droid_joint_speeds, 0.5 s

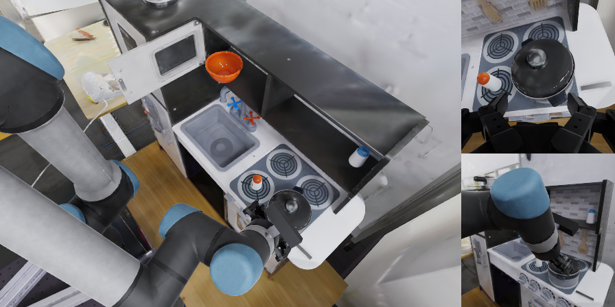R joints -253 -91 127 -131 -51 -61, 398 -322 629, 61 13 -78, -11 -96 -25, 77. Camera 176 -404 1313, 35 38 -85, 74 -68 0

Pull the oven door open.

[-0.30, 0.08, 0.34, 0.06, 0.05, 0.78, 0.01]
